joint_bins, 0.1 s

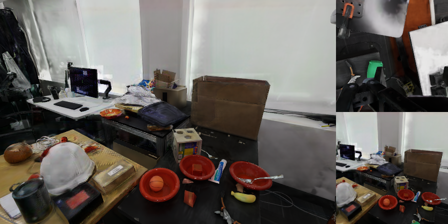R joints 19 -38 14 -158 25 117 7, 240 225 464, -18 19 -96, -14 96 22, 88. Camera 325 528 564, 70 -62 -36, -66 -75 1

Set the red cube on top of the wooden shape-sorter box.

125 136 127 129 125 134 122 191
